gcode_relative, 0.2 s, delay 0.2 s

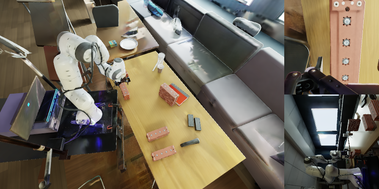R 270 301 132, 0 1 -100, 96 27 0, 89. Camera 379 -481 1173, 6 53 -84, 100 -10 1

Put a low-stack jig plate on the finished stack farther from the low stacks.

G91 G1 X0.1 Y-1.4 Z-17.7 A-0.5 B0.3 C1.4 S88.7
